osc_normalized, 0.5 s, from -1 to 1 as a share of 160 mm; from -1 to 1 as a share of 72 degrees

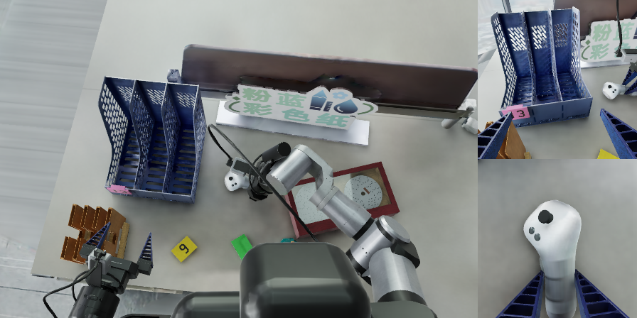R 418 11 26, 15 39 -91, 93 -36 0, 36. L 247 316 231, 93 -25 -25, -26 -96 -1, 103. Camera 71 49 1255, 33 0 -94, -2 -100 0

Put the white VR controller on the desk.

[0.002, 0.000, -0.001, 0.007, 0.001, -0.004, -0.08, 0.000, 0.000, 0.000, 0.000, 0.000, 0.000, -1.00]
